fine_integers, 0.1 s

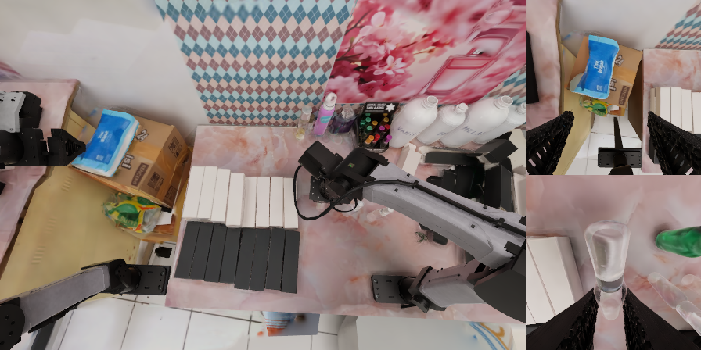R 249 -160 90, 13 -3 -99, -10 -100 2, 29. L 274 445 314, 49 1 -87, 1 -100 0, 94. Camera 67 -3 705, 36 3 -93, 3 -100 -2
24946,-15971,9009,31056,-1486,2087,2852,27380,44489,31398,-30367,-184,-7920,9400

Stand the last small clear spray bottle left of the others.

26342,-15693,8925,30622,-1916,5488,2315,27374,44461,31420,-30378,-174,-7934,9400
